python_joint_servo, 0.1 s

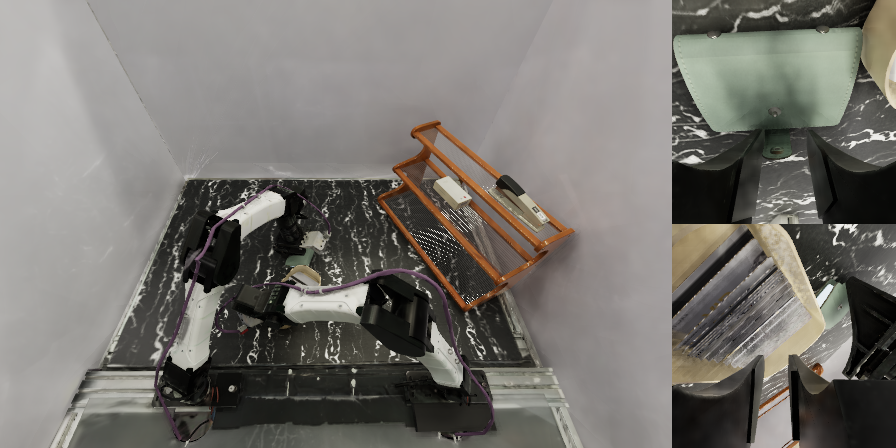R joints 73 124 90 -38 33 -49, 240 88 63, 59 10 -80, 70 42 57, 21. L joints -26 133 107 -65 10 81, 394 120 25, -8 -15 -99, -96 28 4, 36. Camera -110 -20 812, 62 -2 -79, -1 -100 1
right.servo_j([1.275, 2.157, 1.568, -0.658, 0.569, -0.859])
right.gripper.move(0.021)
left.servo_j([-0.451, 2.314, 1.859, -1.139, 0.174, 1.416])
left.gripper.move(0.036)

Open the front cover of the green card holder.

left.servo_j([-0.466, 2.303, 1.857, -1.108, 0.167, 1.411])
left.gripper.move(0.021)
